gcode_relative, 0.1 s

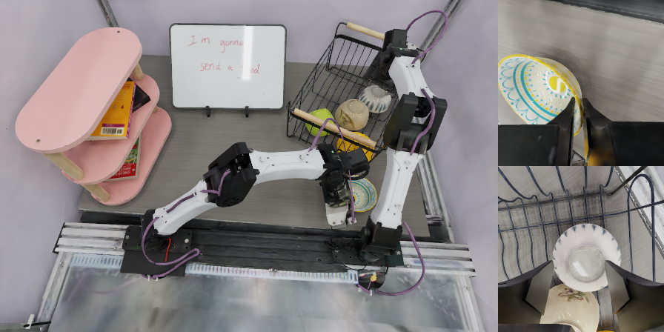R 572 -399 103, 52 -33 -79, -56 -83 -2, 68. L 157 -237 46, -23 -40 -89, -11 92 -39, 5. Camera -187 28 887, 46 2 -89, 6 -100 0

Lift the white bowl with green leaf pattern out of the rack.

T1 G91 G1 X0.0 Y0.0 Z0.0 A0.0 B0.0 C0.0 S67.8
T2 G91 G1 X0.0 Y0.0 Z0.0 A0.0 B0.0 C0.0 S0.0
